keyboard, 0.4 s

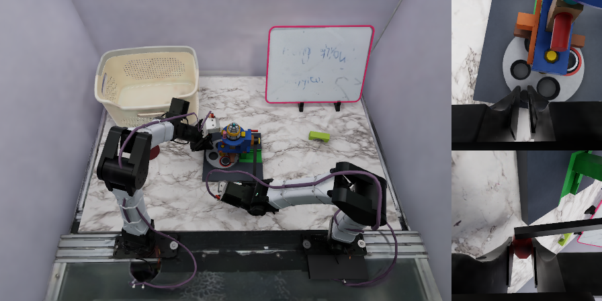R 129 895 361, 2 78 63, 2 -63 78, 24. L -48 885 525, 80 59 12, 15 -1 -99, 12. Camera 940, 1 87 49, 100 -1 0

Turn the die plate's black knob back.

R> x24 L> d10 w12 x3
